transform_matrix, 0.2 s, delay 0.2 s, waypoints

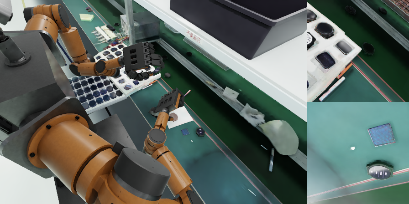R 437 -218 67, 31 -44 -84, -94 -26 -21, 76, tips -95 -68 154, -122 -148 155, -98 -166 152, -38 -91 42, -19 -109 34. L 436 0 250, 61 0 -79, 79 -4 61, 53, tips -94 72 150, -111 134 151, -80 144 151, -37 91 42, -19 109 35. Camera 70 -559 823, 32 51 -80, 84 -54 0
right matrix: 0.129 -0.942 0.309 0.437 -0.858 -0.263 -0.442 -0.218 0.497 -0.208 -0.842 0.067; gripper: 0.076; thumb: -0.095 -0.068 0.154; index: -0.122 -0.148 0.155; middle: -0.098 -0.166 0.152; ring: -0.038 -0.091 0.042; little: -0.019 -0.109 0.034
left matrix: 0.032 0.789 0.613 0.436 0.999 -0.042 0.002 0.000 0.028 0.612 -0.790 0.250; gripper: 0.053; thumb: -0.094 0.072 0.150; index: -0.111 0.134 0.151; middle: -0.080 0.144 0.151; ring: -0.037 0.091 0.042; little: -0.019 0.109 0.035

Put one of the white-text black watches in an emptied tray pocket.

right matrix: 0.129 -0.942 0.310 0.437 -0.858 -0.263 -0.442 -0.218 0.498 -0.208 -0.842 0.067; gripper: 0.075; thumb: -0.095 -0.069 0.153; middle: -0.098 -0.167 0.151
left matrix: -0.125 0.787 0.604 0.451 0.991 0.128 0.037 0.044 -0.048 0.603 -0.796 0.264; gripper: 0.052; thumb: -0.094 0.071 0.151; middle: -0.079 0.143 0.151
